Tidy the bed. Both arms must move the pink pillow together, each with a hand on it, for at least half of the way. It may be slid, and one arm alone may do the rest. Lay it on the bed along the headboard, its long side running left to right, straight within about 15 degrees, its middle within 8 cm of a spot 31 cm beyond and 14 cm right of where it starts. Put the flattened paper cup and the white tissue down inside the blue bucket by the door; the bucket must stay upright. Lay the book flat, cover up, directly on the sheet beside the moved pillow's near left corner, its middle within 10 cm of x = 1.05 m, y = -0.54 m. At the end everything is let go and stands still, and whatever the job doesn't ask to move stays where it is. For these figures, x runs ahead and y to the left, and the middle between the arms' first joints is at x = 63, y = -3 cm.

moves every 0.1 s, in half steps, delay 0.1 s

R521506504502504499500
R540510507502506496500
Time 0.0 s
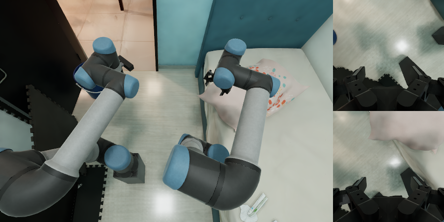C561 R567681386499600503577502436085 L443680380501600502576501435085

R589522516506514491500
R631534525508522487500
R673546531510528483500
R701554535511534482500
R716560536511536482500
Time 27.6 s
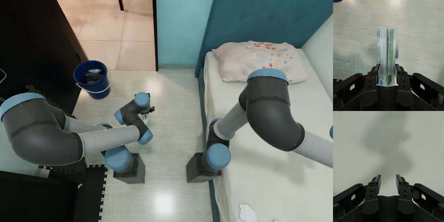C561 R698702302500600500553500415031 L464743382492596526598503519028

L302542666528474507490
L303542667525476506490
L303540667524478505490
L303542667520478503490
L303542667517480502490
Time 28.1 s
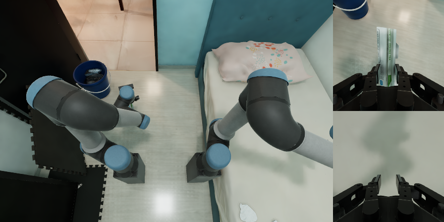C561 R698702302500600500553500415031 L435749407485592537594502533028

L309540663514482502490
L314540659511484502490
L345532633508488501490
L373526610506490501490
L413516575504494499490
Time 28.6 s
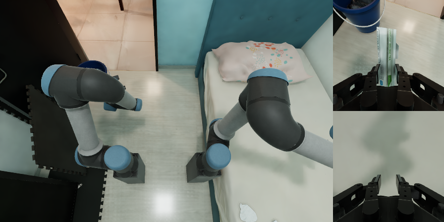C561 R698702302500600500553500415031 L408756430480589541591501541028

L448508547
L473502528
L488500517
L496498511
L498496507
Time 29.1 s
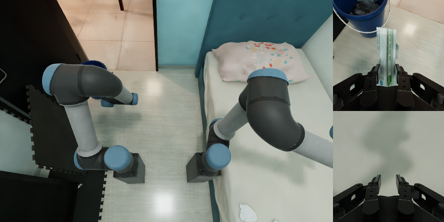C561 R698702302500600500553500415031 L400758437480589542590500543028

L500496503
hold
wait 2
L485504514497500500490
L469508528
L430516563494498499490
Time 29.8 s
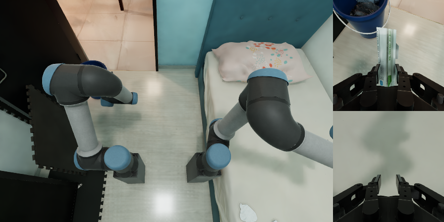C561 R698702302500600500553500415031 L399757438480589542590500543028

L394526592492496496490
L363536620491496494490
L339542638490494493490
L327544649488494494490
L318546654488494494490
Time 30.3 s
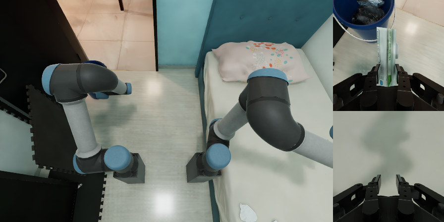C561 R698702302500600500553500415031 L383761453481590538589500545028

L315548656488494494490
L313548657488496494490
L313552657488496494490
L315554656488496494490
L325568646488494494490
